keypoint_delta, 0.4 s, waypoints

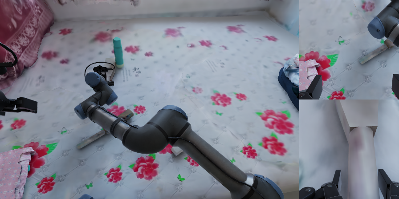R -286 814 881, 0 74 67, 100 0 1, 50. L -394 428 336, -5 88 47, 99 0 11, 87. Camera 841, 1 74 68, 100 -2 0

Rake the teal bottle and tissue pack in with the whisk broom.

R520497512554500503472500497
